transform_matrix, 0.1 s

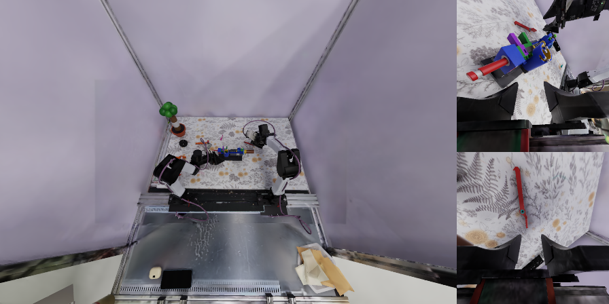R 426 -251 79, 49 15 -86, 82 -40 40, 50. L 281 55 75, 48 -84 -23, -52 -49 70, 60. Camera -175 -4 972, 50 0 -87, 1 -100 0
right matrix: 0.287 0.822 0.491 0.426 0.904 -0.402 0.146 -0.251 0.317 0.403 -0.859 0.079; gripper: 0.050
left matrix: 0.703 -0.522 0.482 0.281 0.215 -0.490 -0.845 0.055 0.678 0.698 -0.233 0.075; gripper: 0.060

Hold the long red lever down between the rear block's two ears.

right matrix: 0.268 0.838 0.474 0.425 0.908 -0.384 0.165 -0.250 0.321 0.386 -0.865 0.071
left matrix: 0.704 -0.523 0.481 0.281 0.214 -0.489 -0.846 0.054 0.678 0.698 -0.233 0.075
